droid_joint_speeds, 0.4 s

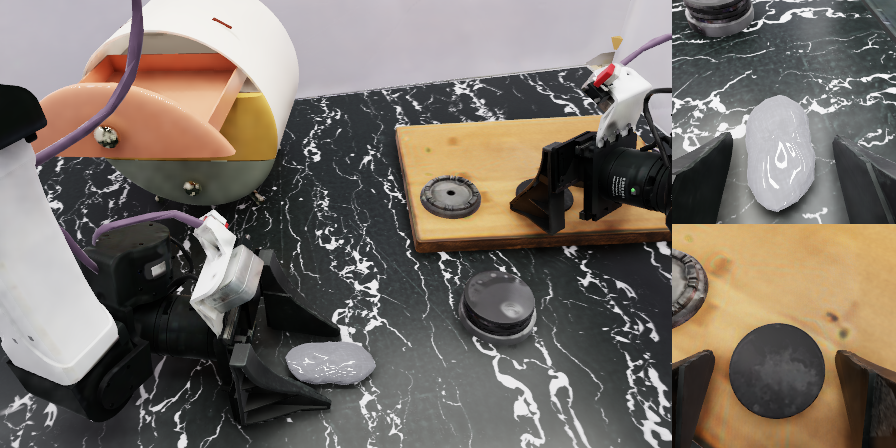R joints -10 105 29 53 -34 -12, 402 -283 39, 84 42 -33, 45 -90 -1, 89. L joints -28 124 27 77 73 18, 207 19 18, -18 -98 -9, -98 18 1, 74. Camera -49 4 433, 73 -3 -68, -10 -99 -6

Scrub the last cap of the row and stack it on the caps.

[-0.03, -0.01, -0.01, -0.01, -0.03, -0.01, 0.00, 0.00, 0.00, 0.00, 0.00, 0.00, 0.00, 0.17]
